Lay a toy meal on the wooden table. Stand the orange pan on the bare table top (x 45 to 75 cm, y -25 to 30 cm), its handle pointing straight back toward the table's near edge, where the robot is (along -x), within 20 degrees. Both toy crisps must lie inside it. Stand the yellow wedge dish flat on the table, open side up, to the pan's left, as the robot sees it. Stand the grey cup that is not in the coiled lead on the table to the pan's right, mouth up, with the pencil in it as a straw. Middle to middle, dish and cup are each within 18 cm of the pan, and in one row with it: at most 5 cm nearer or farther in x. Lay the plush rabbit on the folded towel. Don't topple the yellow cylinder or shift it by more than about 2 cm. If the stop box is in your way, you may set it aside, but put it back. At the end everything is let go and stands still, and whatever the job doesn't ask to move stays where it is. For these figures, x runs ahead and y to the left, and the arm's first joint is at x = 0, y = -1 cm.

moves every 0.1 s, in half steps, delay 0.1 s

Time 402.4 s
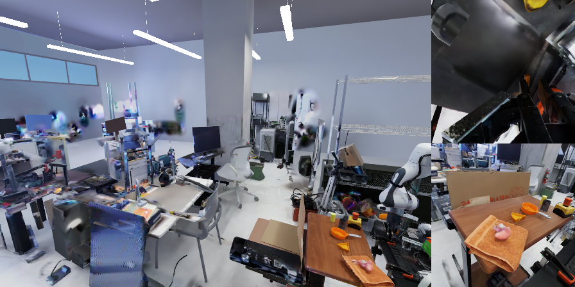C513 R784724533490597480503480402017e800559497

R512514508
R512514508
R514516509
R512514508
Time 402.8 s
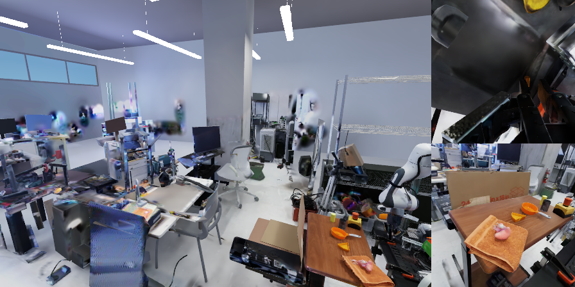C513 R784725533489597480503481402017e800559497

R512512508
R512510508
R510508507
R510508507
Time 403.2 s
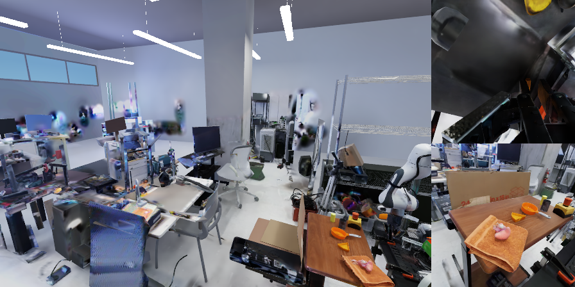C513 R784726533490598481503481402017e799560498

R508506506
R506504505
R503502504
hold
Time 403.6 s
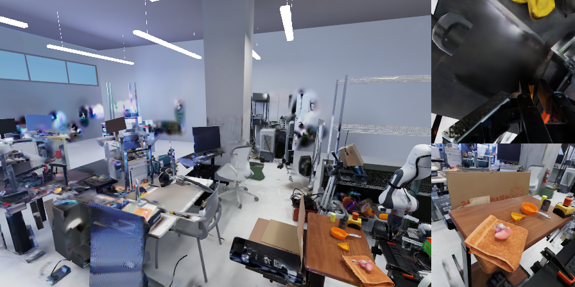C513 R785726534491598482503482402017e798560499

hold
hold
R500500500500500500483
R500498500500500500483
R500498500500500500486
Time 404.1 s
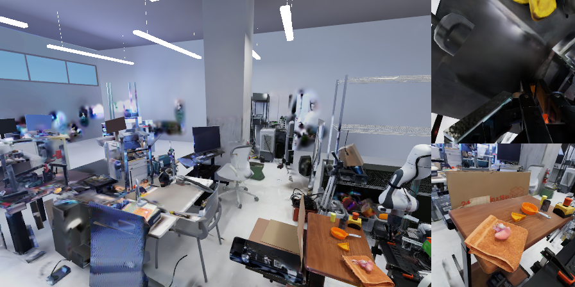C513 R785726534491598482503482402009e798560499

R500498500500500500495
R500498500500500500495
R500498500500500500495
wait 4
R492478512
R483458523
R471436533
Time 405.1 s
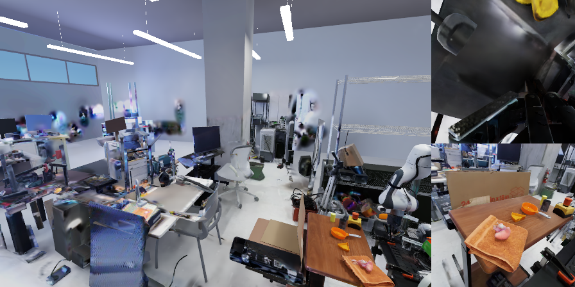C513 R786726535492598483504483402004e799560498

R458420533496500503495
R444412525496498500495
R440412520496496498495
R433418511497492492495
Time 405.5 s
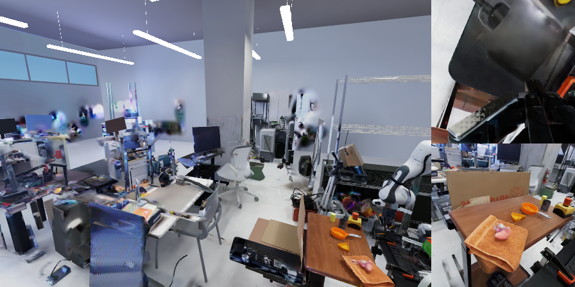C513 R781717543494599484506484401004e803557494

R431424505498488490495
R428430502498486486495
R427434501500484482495
R428438499500482480495
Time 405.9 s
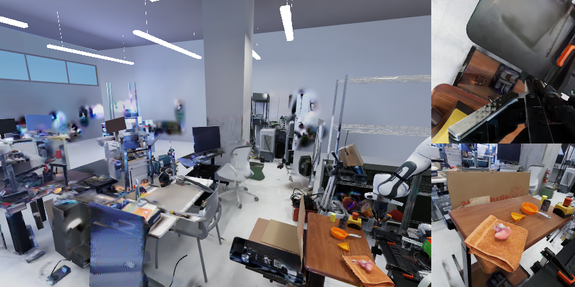C513 R770707546500599485513485402004e807554489

R426442498504480478495
R425446496505478476495
R423448495506478474495
R423452495506478474495
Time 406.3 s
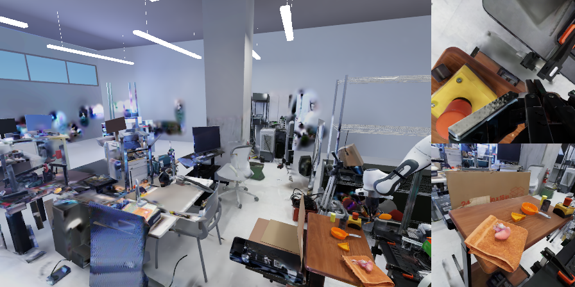C513 R758698548510599489524487404004e805554487

R425456500508478473495
R425460505509476471495
R426462507510476469495
R424464506512478470495
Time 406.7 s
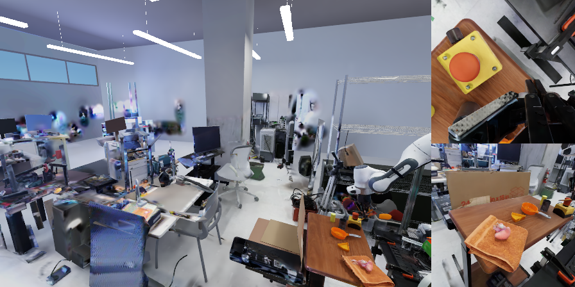C513 R745691547521598496536489407004e801555485

R426464507513478473495
R448476507510486478495
R456478508510488478495
R465480508509490480495
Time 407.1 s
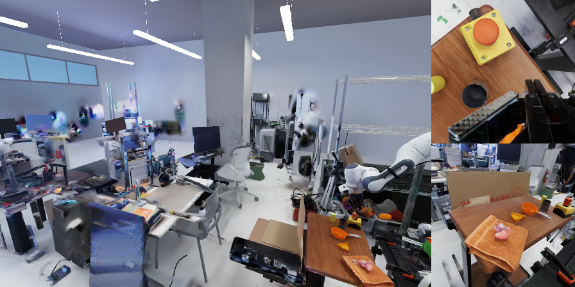C513 R734685548529596504546490412004e794557485

R466480506509490480495
R467480504508492482495
R479486501507496486495
R484488501506498487495
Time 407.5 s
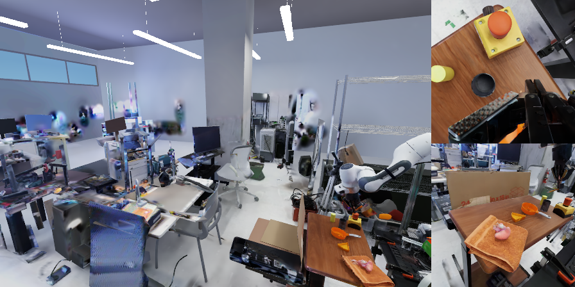C513 R728683549534594510551490414004e790559484

R488490501506498487495
R488488501506498487495
R487488499508498488495
R487488499508498488495
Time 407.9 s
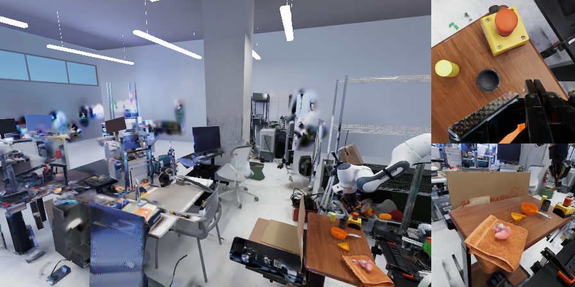C513 R726681549536593512553491415004e788560484

R487488499508498488495
R492490498505498489495
R496494498504500491495
R501496498503502493495
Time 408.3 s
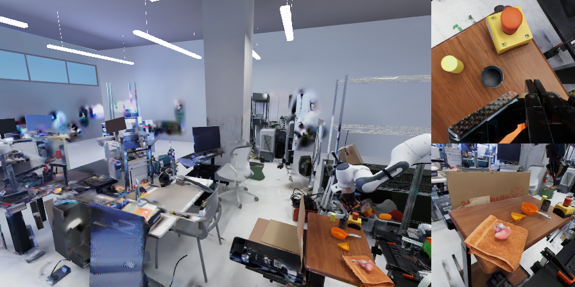C513 R723680549537592515555491417004e787561484

R505496498503502493495
R506496496503502493495
R506496496503502493495
R504498497503502493495
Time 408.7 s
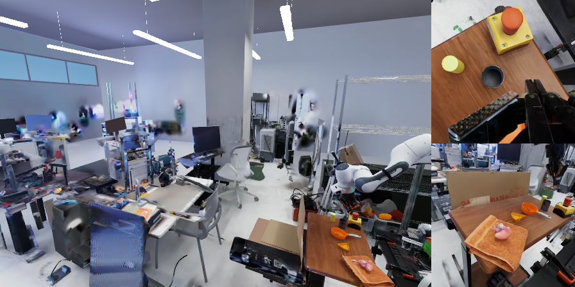C513 R723680549538591515555491417004e786561484

hold
hold
hold
hold
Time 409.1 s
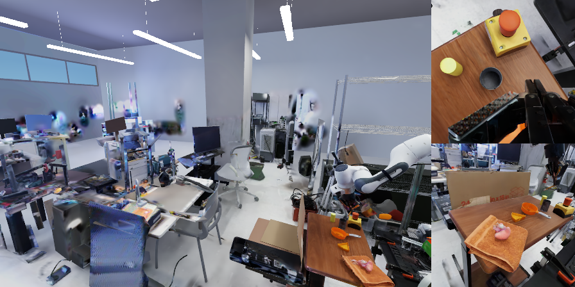C513 R723680549540590516554491416004e785561483

hold
hold
hold
hold
hold
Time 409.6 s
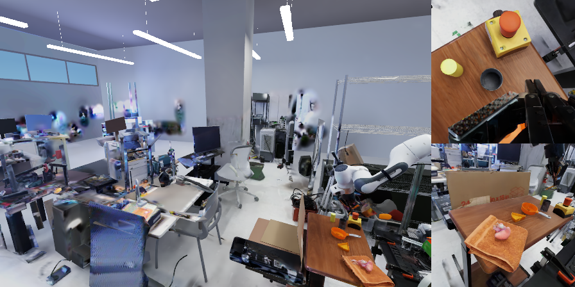C513 R724680549541590516553491416004e785562484

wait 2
R501500503503500495495
R501502507507500490495
R499508515516502481496
R494514522522502473495
R492520527527502466496
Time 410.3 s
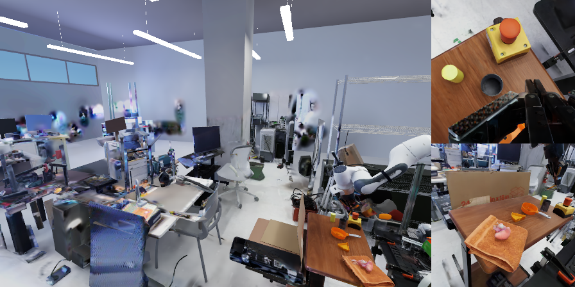C513 R725679550546587520553491416004e783563483

R489524532529502461495
R487526536532504460496
R487526538532504460495
R486526540533504458496
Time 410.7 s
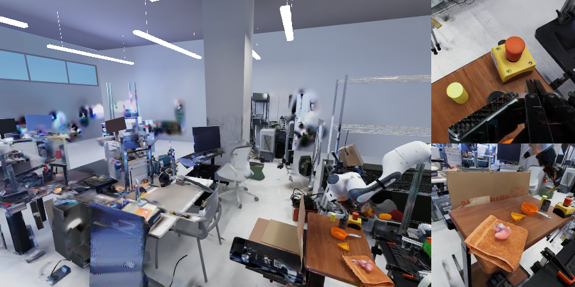C513 R725681554561573531551494414004e772571482

R486526540531504457496
R486528540531506457495
R486530540531506457496
R486546535528506464496
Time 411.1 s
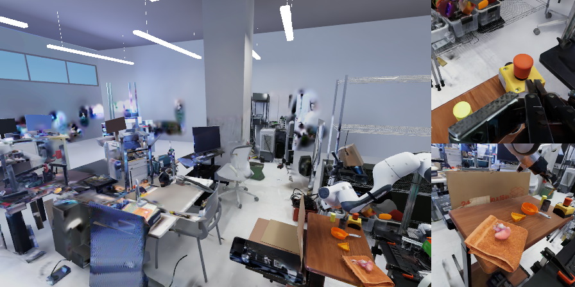C513 R725684558576552540548496413004e760585481

R486562531523504469496
R487552523514504480496
R490552517508502488496
R490546511
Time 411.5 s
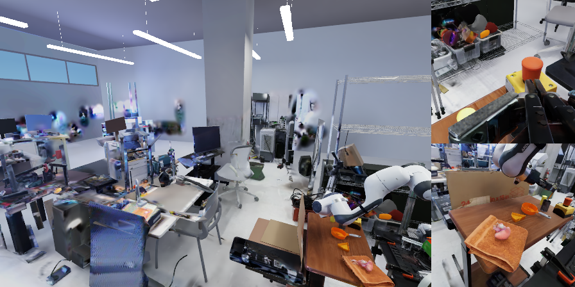C513 R724691561583535543547499412004e752600481

R492536507
R497534505
R501536503
R503536504
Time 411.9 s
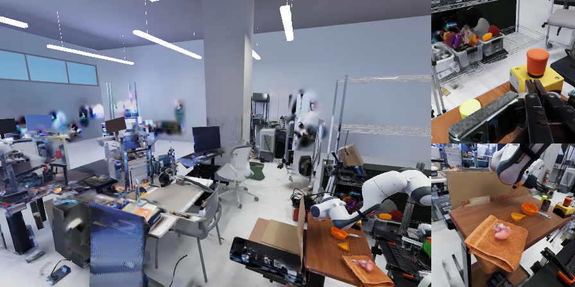C513 R722695562583533545548500412004e750606481

R504532502
R504532502496504503496
R504534502496504503496
R504536502496506503496
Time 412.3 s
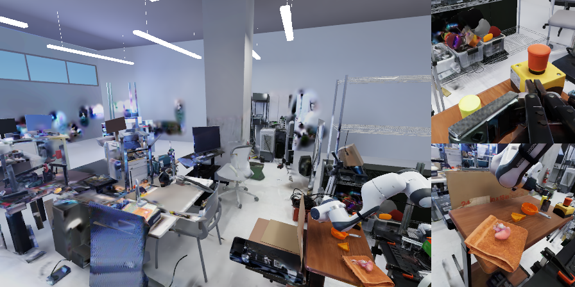C513 R722697562583532545548500412004e749608481

R504540502496506505496
R505538503496506505496
R506532501496506505496
R504528500494506504496
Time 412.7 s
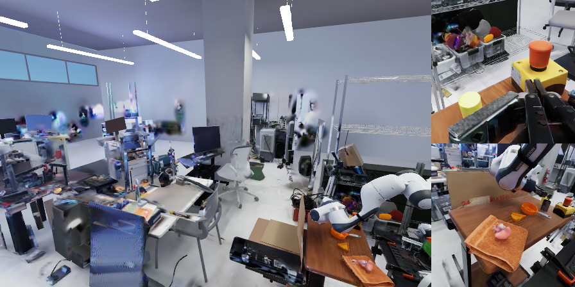C513 R722700563583531546548501412004e748610482

R503524499493506506496
R504524497493506506496
R505522498493506506496
R505520498494504504496
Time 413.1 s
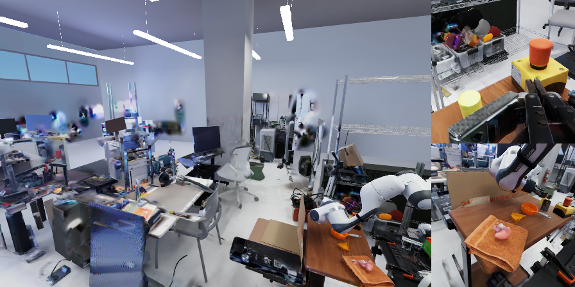C513 R722700563583532545547501412004e748611482

R503516499496502503496
R498512499
R496506498
R496504498
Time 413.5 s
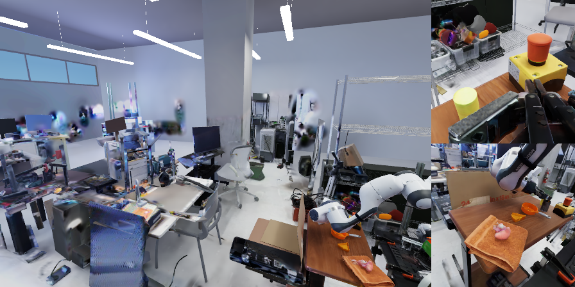C513 R723702562584533543546499411004e749611484

hold
hold
hold
hold
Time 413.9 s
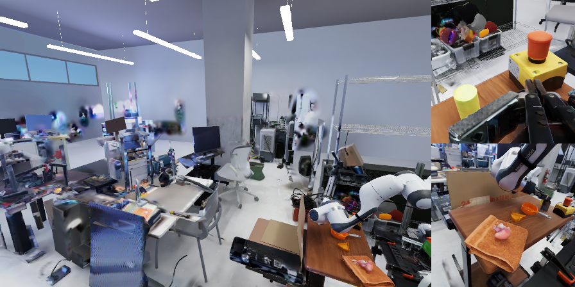C513 R723703562584534543546499411004e748611484

hold
R502498501500500500515
R502498501500500500515
R502498501500500500513
hold
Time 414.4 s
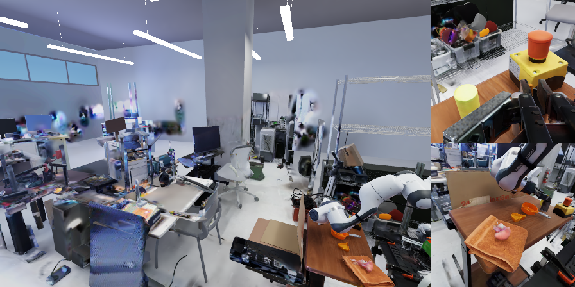C513 R723703562584534543546499411017e748611484

hold
hold
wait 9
R490478493500500500520
R481456489500500500520
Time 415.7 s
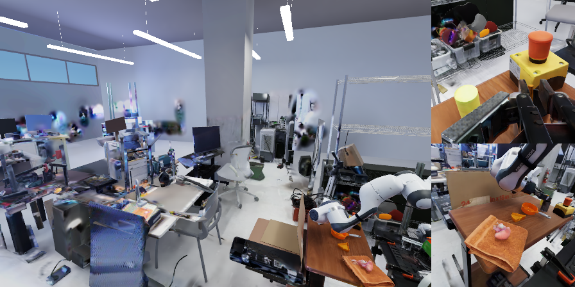C513 R723703563584534543546500411020e749611483

R493440477495500506517
R510428465490500511507
R546442458483500517500
R575462458479500521500
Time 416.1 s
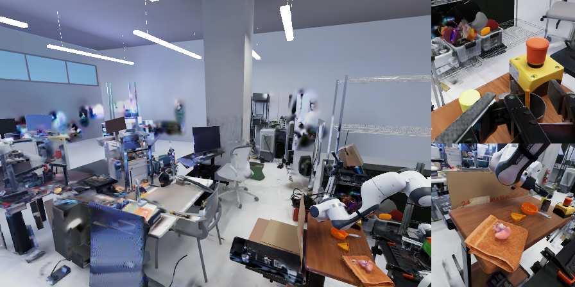C513 R721697561582537543546501411039e750605482

R597486457477498525500
R609500456477500525500
R612508455479500526500
R611512457479500526500
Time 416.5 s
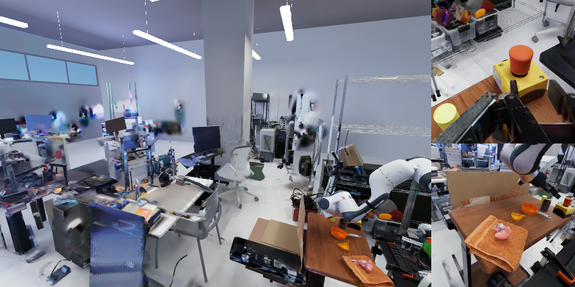C513 R732696557577550539547497412039e758588481

R607512460478500527500
R604510463480500528500
R600508465480500528500
R598506466483498527500
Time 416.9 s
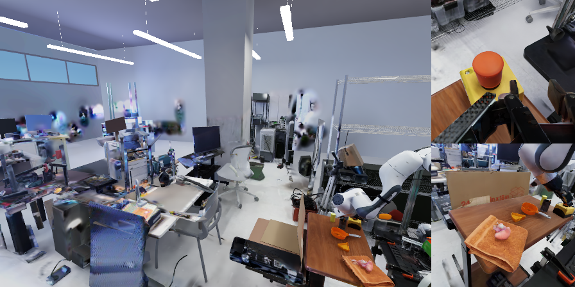C513 R747700552571562533546493412039e769574482

R596504470483498527500
R595504472484496525500
R593504475484496525500
R592504477481494526500
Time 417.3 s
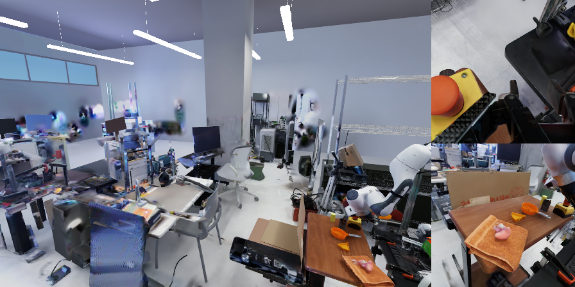C513 R761704548563573525545492411039e781565484

R590502478481494526500
R589502480481494526500
R589502480482494525500
R586502481482494525500
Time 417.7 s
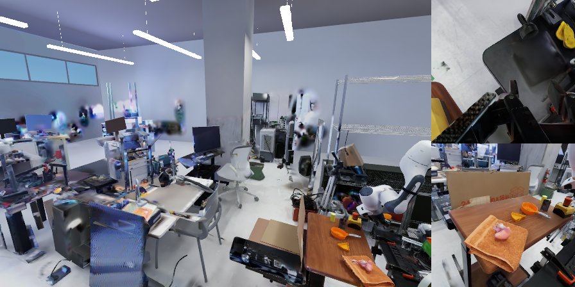C513 R776707544554582518546489412039e793558486

R586504481482494525500
R584506482484494525500
R583508484484494524500
R576508485485494522500
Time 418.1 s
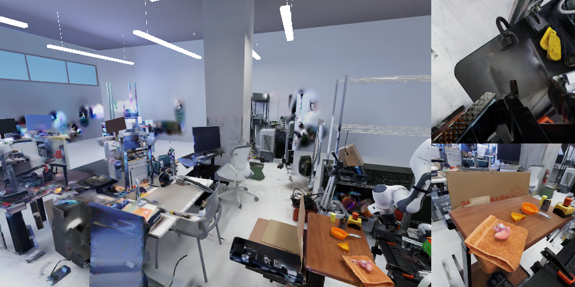C513 R789711540544589509546487412039e803554487

R555504491490494517500
R541508497494494513500
R530512503497492507500
R524516505498492504500
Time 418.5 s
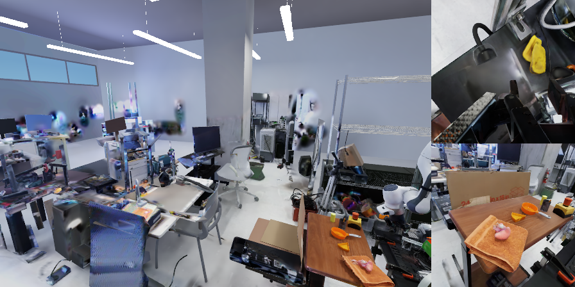C513 R799714536536593504546485412039e810553488

R523516508500492500500
R517512515501492498500
R518512517501492498500
R517512521503494499500
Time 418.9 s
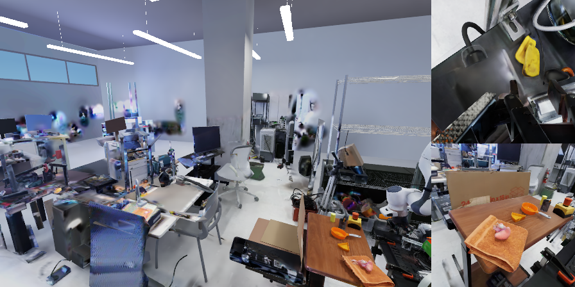C513 R801716534535594503547485413039e810553489

R517514519503494499500
R518516517
R518516517
R517514519
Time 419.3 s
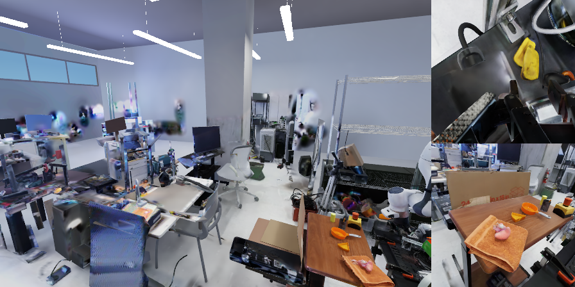C513 R803718533534594503548486414039e808554490

R513510519
R509506522
R508502521
R507500523
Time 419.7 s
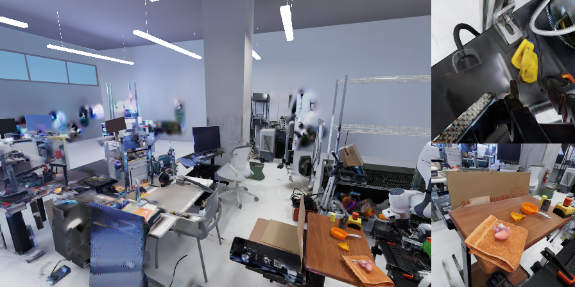C513 R804719533534594503548485414039e807555491

R507500523
R507500523
R505500522
R502500519
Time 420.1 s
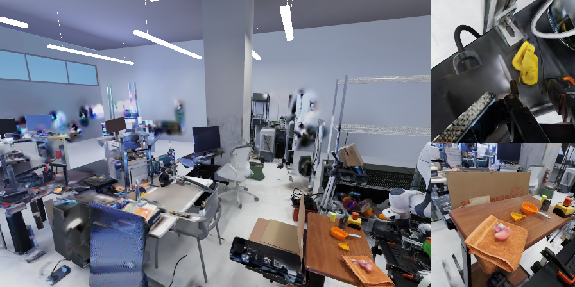C513 R804719534534594504549486414039e807555492

R500500513
R498502508
R499502502
hold
